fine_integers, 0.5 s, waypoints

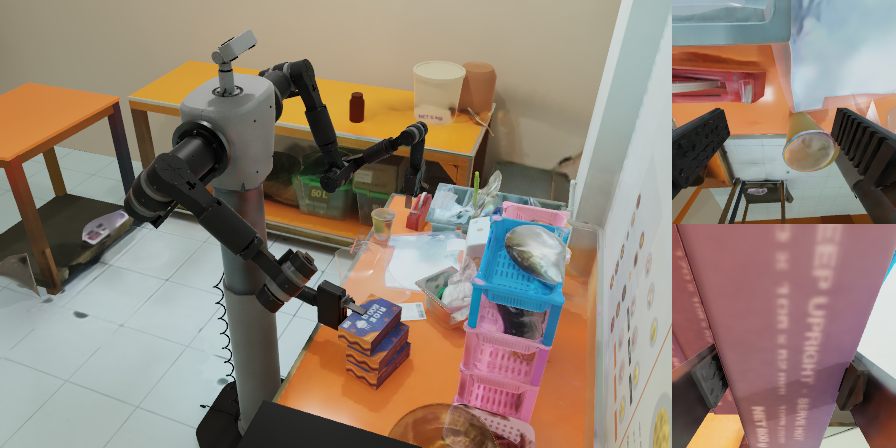R 492 -229 135, 97 -25 0, 0 0 100, 55. L 479 419 157, -3 -3 -100, -1 -100 3, 80. Camera 861 -1478 1359, -28 78 -56, 94 34 0
49192,-22887,13456,13164,10230,10168,5532,47924,41950,15738,31107,-197,-434,7999

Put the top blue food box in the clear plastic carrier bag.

49144,-22862,14556,13170,10217,10176,5279,47924,41978,15738,31097,-202,-433,8000
